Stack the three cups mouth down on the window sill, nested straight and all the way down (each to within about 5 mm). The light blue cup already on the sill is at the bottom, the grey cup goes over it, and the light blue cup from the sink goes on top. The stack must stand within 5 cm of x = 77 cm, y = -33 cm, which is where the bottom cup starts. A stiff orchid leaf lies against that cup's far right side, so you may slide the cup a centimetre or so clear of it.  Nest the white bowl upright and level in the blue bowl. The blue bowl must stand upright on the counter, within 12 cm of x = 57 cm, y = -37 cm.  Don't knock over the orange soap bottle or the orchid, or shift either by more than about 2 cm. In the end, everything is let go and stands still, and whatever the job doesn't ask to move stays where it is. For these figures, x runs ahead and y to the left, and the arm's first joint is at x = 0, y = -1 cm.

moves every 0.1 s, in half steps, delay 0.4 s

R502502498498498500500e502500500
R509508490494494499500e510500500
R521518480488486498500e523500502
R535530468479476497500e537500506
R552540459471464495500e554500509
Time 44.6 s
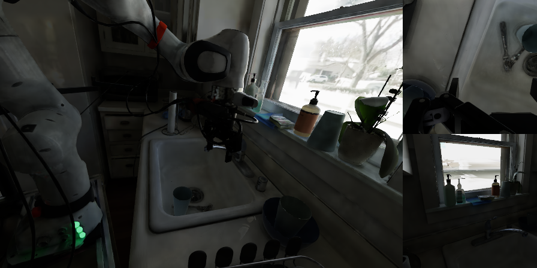C525 R521573362503600491442509581087e410471335

R569548452465454496500e568502517
R581554450459446495500e577504526
R591556450453438496500e585508535
R602554453447430497500e589510546
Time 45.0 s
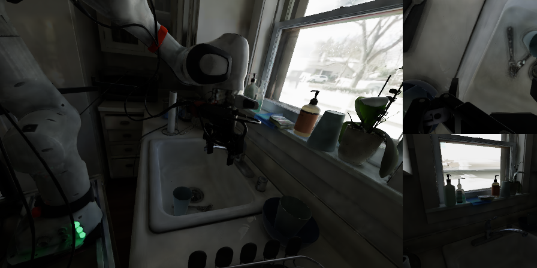C525 R523576357505598483436516575087e413471336

R607548458443424499500e588514556
R612542465439418502500e586518565
R613536475436414505500e581522572
R611530486434412507500e574526579
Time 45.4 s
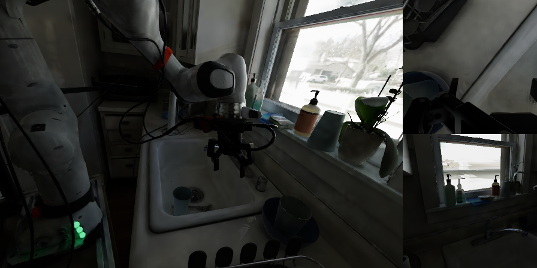C525 R533585349514592464419532549087e422471339

R607522496435412509500e563528585
R603512507433414509500e550530591
R596500517433416509500e540530593
R587496522435422511500e531532588
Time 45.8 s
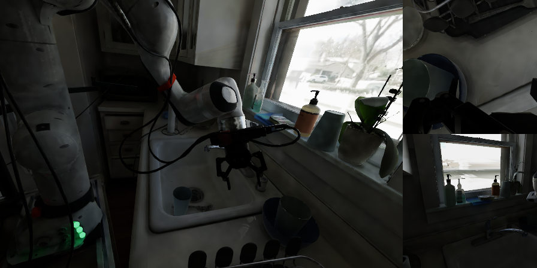C525 R547591344532578446408538500087e433474347

R577492524439430512500e522530584
R565488526445438511500e514528575
R555486525453448510500e509526565
R544486523463458508500e505520552
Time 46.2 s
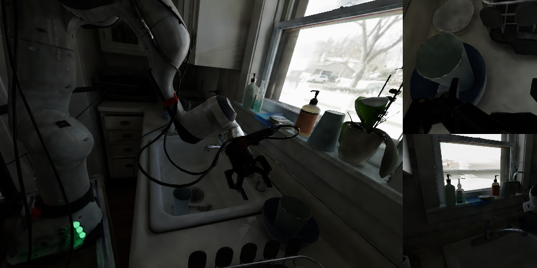C525 R559593345553561441416526451087e439477358

R534490519475470506500e504516538
R524492512484482503500e502510524
R517492507492490501500
R513494506496492501500
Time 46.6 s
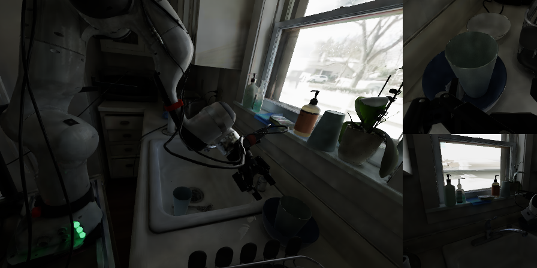C525 R566592347566550444432506426087e441480366

R511492506498494500500
R511492506
R509494505
R505496503
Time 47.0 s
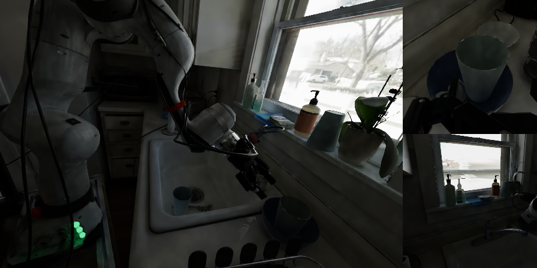C525 R567592348568547444437500423087e441482370

hold
hold
hold
hold
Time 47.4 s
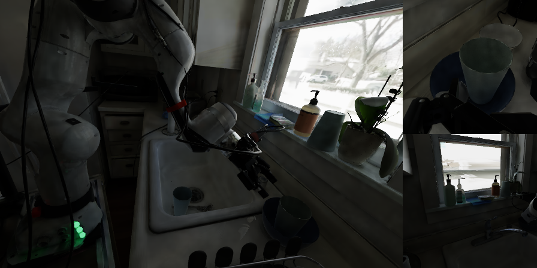C525 R569591349570547446438500421087e441482370

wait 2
R504522497
R509542494
R520556487
R531562477
R544560470
R551558467502502500500
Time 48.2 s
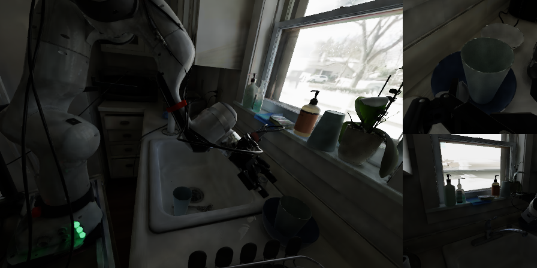C525 R568592349570547446439499421087e442483371

R554552469
R554546471
R541536481
R538532484
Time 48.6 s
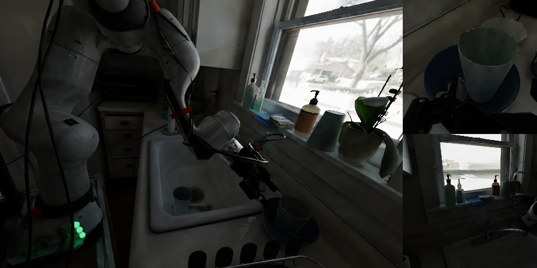C525 R572600345569548446439498421087e447488377

R532528487
R529524489505502495500
R527522490506502497500
R523520490
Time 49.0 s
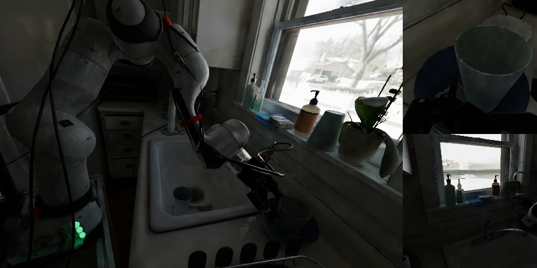C525 R578605341569548445439497421087e454494380

R521520490
R517516493
R517518493
R517518493
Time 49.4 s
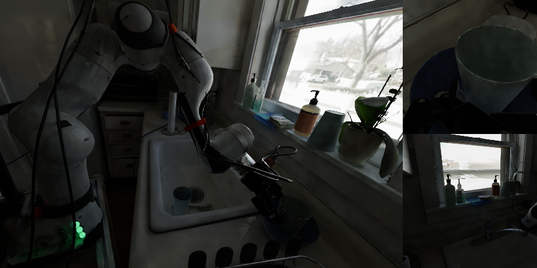C525 R581607339569547445439497421087e457497381

R517518493
R513516496
R510512498
R508510501
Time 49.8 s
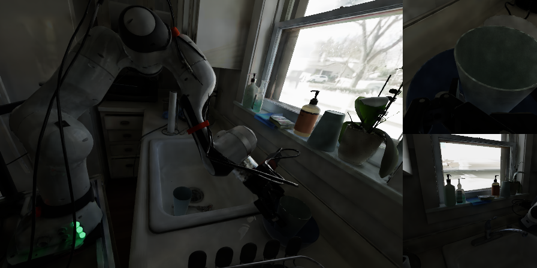C525 R583608338569548445439497421087e459499382

R507510503
R504508501
R504504499
hold
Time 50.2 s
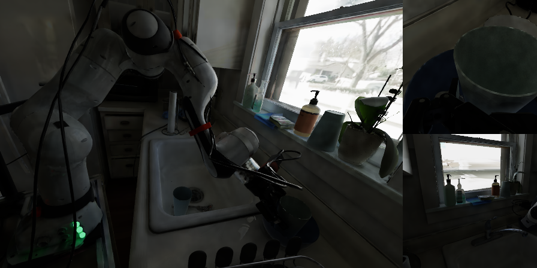C525 R584609337569548445439498421087e460500381

hold
hold
hold
hold
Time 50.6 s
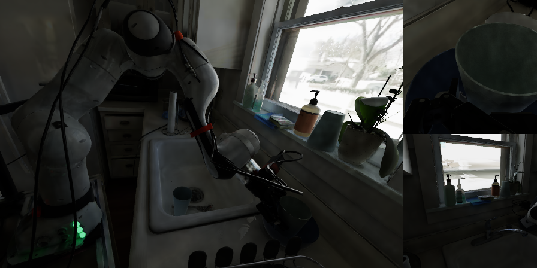C525 R585610337569548446438500421087e461501381

R498500500498500500460
R498500500498500500460
R498500500498500500460
R498500498498500500460
R498500498498500500460
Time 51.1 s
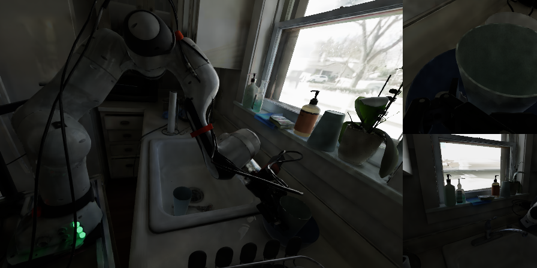C525 R585610337569548446438500421084e461501381

R498500498498500500460
hold
hold
hold
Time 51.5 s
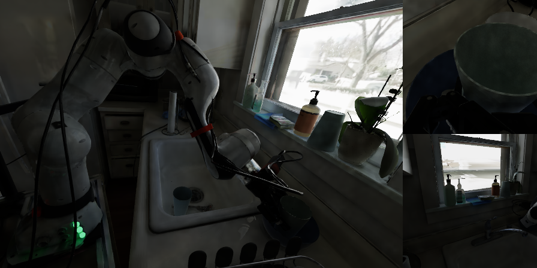C525 R585610337569548446438500421077e461501381

hold
R498450498
R498402498
R496376501490498502490
R490368502485498507490
R482394503472496513490
R476420502462496516490
R477440506456494517490
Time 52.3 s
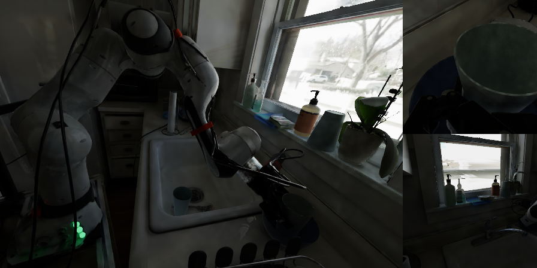C525 R587603337570546445440497420077e459498380

R479446510452494518490
R484444513450496518490
R486440514448496517490
R488436516448496515490
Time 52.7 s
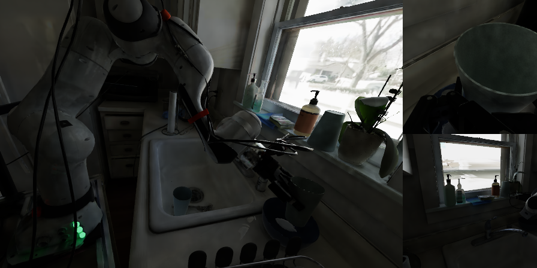C525 R587588338571539441444479420077e453492378

R490434516448498515490
R490434516447498513490
R493432517445498513490
R493430519445500511490
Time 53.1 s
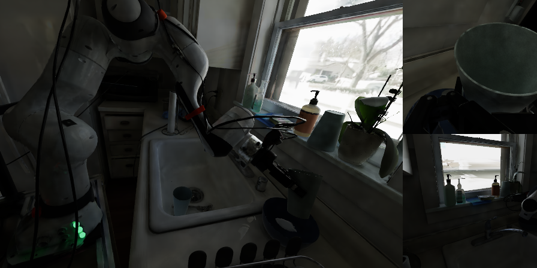C525 R587581342571527435450454426077e449492381

R493428521443500511490
R496424525443498509490
R496420527441498510490
R498416527440498508490
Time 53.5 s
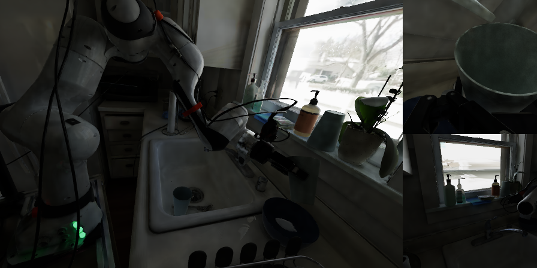C525 R586572346572513432456433441077e446492384

R496416527440500508490
R496414527440500508490
R495414529440502508490
R494412527440502508490
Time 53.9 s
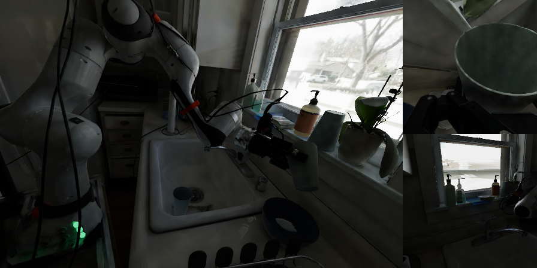C525 R586562350573497431460416462077e443493388

R492412528440502506490
R492412526440504506490
R490414526440504508490
R490416526439506508490
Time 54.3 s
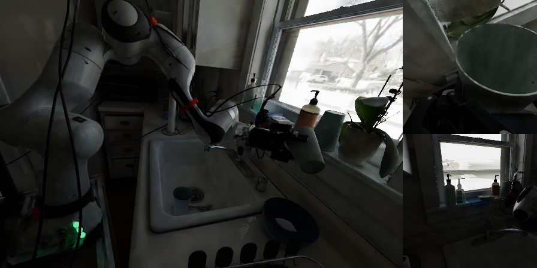C525 R586550355574480436464408488077e440495392

R490416526439506508490
R492418526440506508490
R494418525440508508490
R498420525440508508490
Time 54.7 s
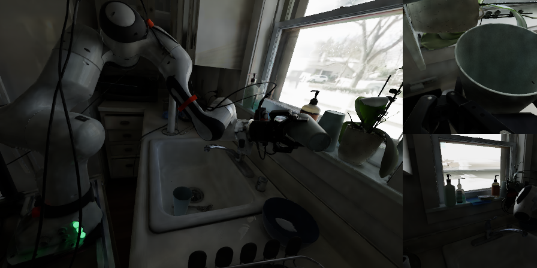C525 R586538360575465444467407515077e436496395

R500422524440508508490
R504426524439508508490
R508430523439508508490
R514436524440510508490
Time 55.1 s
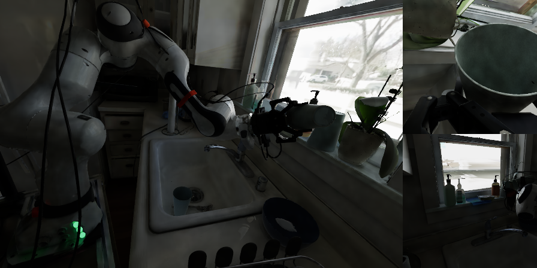C525 R586527365576453455472414542077e433497397

R520442525441510510490
R529448528441510512490
R540450532441510514490
R550454532441508514490
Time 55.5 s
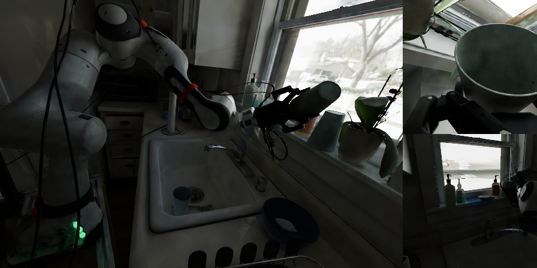C525 R588517369577444468476429566077e432498399

R558460533441508514490
R570468529440508516490
R580474527440510516490
R587482526442508516490
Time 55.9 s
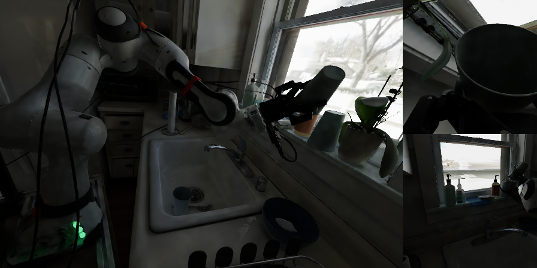C525 R591511374579442482482450584077e432501401

R587488524446506515490
R574492518457506511490
R565498514469506509490e548548510
R557500513477504506490e544548511
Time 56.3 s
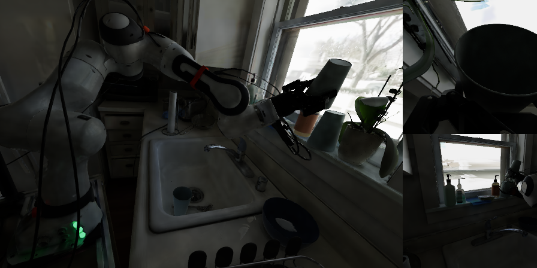C525 R600508378584445497486474596077e437504402

R553504514483504505490
R546502511485502505490
R542500507488502504490
R537498504490502504490
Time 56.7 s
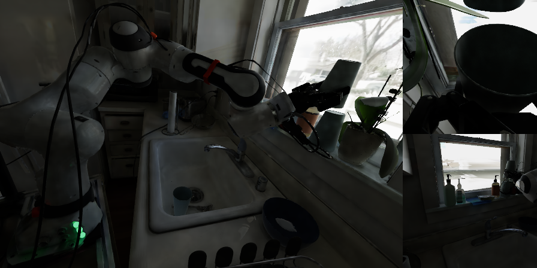C525 R609508380586450505488490599077e443509403

R535498502492502503490e529528501
R533498503495500505490e527528502
R533498503495500505490
R527496502
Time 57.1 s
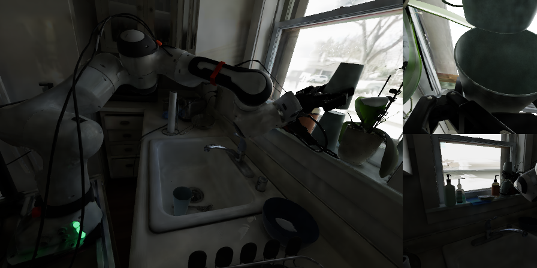C525 R614509382587451508489497599077e447514404

R520494501
R516492497
R512490498
R510490496
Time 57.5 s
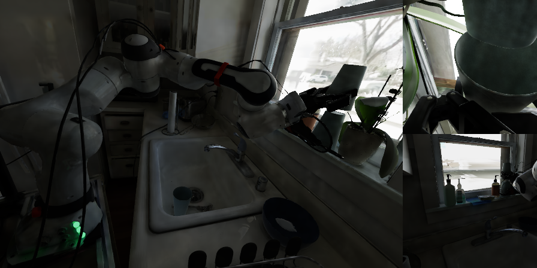C525 R617510383588453509489499599077e449516404

R509490494
R508490497
R506494497
R506496497
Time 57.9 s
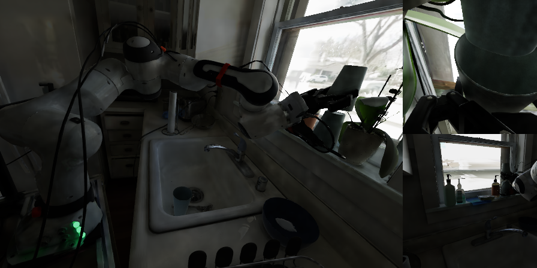C525 R618510383588453510489500599077e450517404

R506496497
R506496497
R498514498
R492530499498500498490
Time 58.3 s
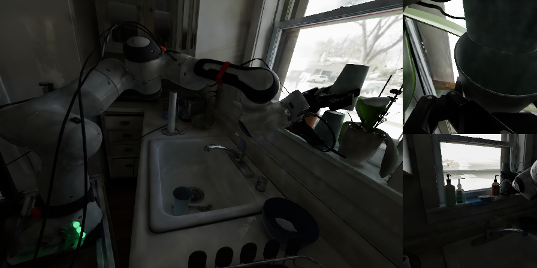C525 R618509383588454509489500599077e450518404

R488548502
R484564503
R480568501e492544526
R478566502501500494490e492544526
R478562502501500492490
R480562501501500492490
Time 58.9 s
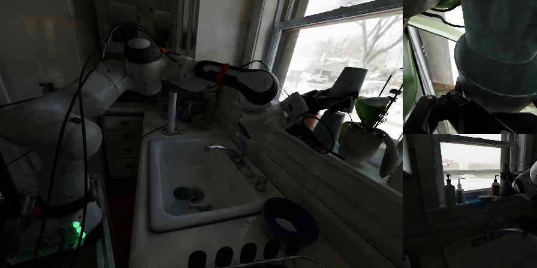C525 R619514383589455510489501599077e451520405

R482562499503500493490
R481562495503500493490
R483560493503500493490
R484554490503500491490
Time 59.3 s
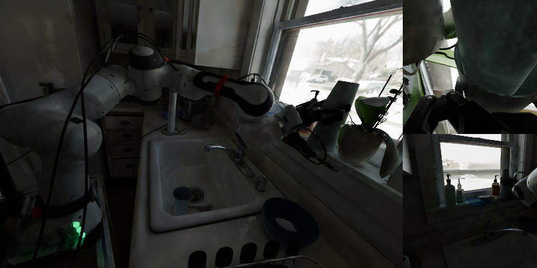C525 R618524384589455510489501599077e451525407

R484538490501502492490
R486530490501502492490
R486522490501502492490
R487518492503502491490
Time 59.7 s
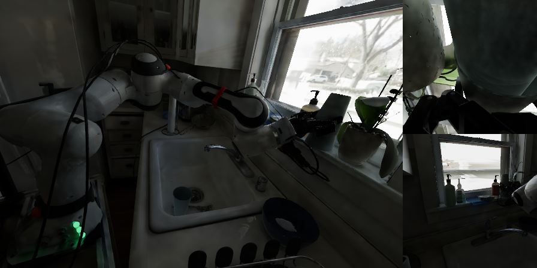C525 R618534385589456511489501599077e451530409

R486516490503502491490
R486510490501502492490
R486510490501502492490
R486510490501502494490
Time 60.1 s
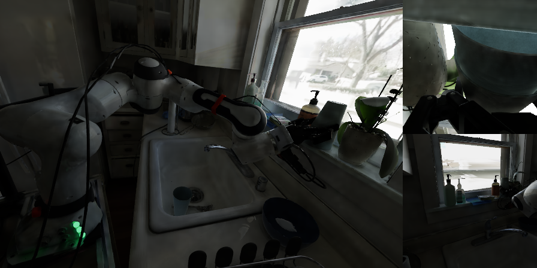C525 R618539385589456511488501599077e452533409

R486512490503502493490
R485512492503502491490
R486510490501504494490
R487510492501504494490
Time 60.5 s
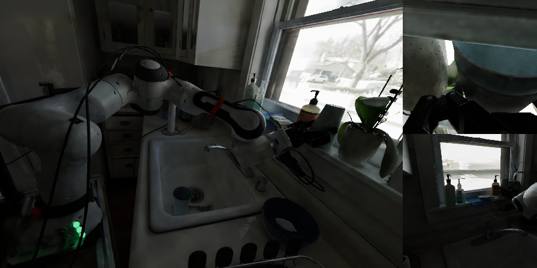C525 R618542385589456511488501599077e453534409

R487510492501504494490
R487510492499504496490
R487510492
R487510492
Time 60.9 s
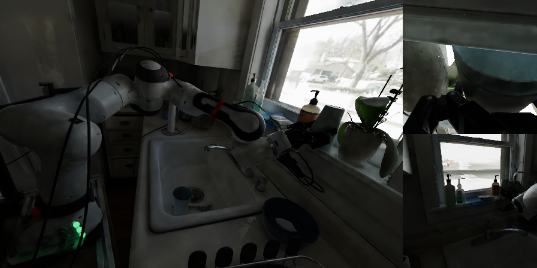C525 R617542384588455511488500599077e453535409

R487510492
R489508494
R493508493
R493508495
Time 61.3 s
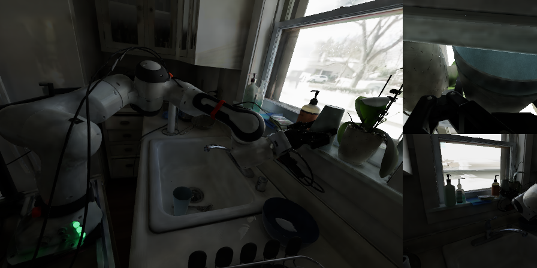C525 R617542384588454511488500599077e453535409

R495508497
R496508499
R496508499
R498508498
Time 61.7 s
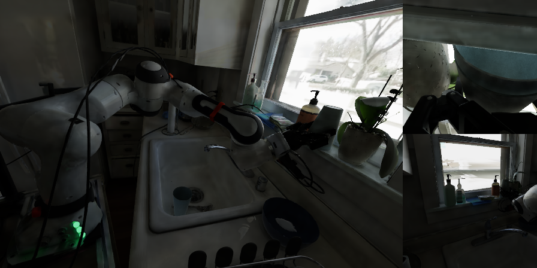C525 R616542384587452510489501599077e453535409

R498508498500502502514
R498508498500502502510
R498508498500500502510
R498502498500500502505
R498486502
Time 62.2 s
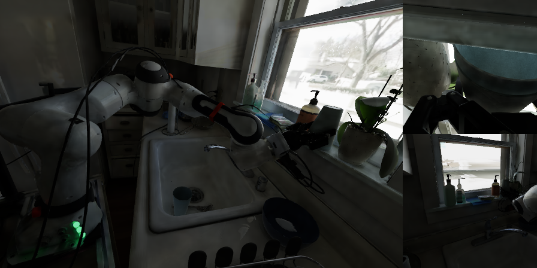C525 R616542384587452510489501599077e453535410

R501478504
R501480506
R501482504
R501490504
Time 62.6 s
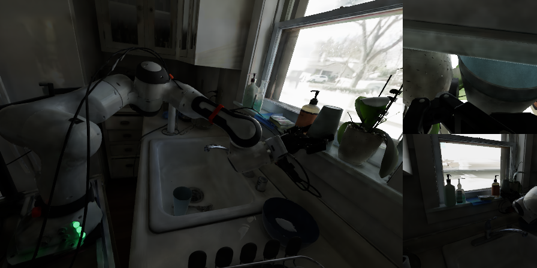C525 R616546383588454509490501599087e452535410

R502496502
hold
R477500498
R451500496
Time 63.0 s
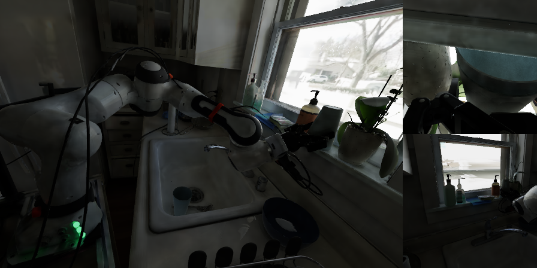C525 R616543383587452510490501599087e452535410

R421498491
R401494490
R401494490
R425500474519498495500
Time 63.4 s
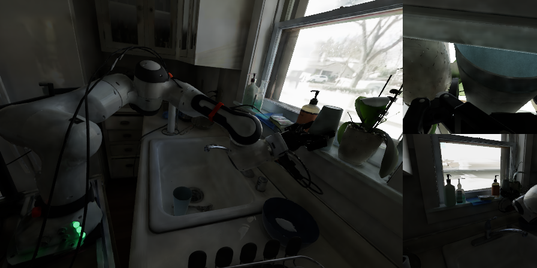C525 R614543383588453510490501599087e450534411

R451506460535498488500
R472508442548500482500
R483514434553500479500
R488516429557502476500
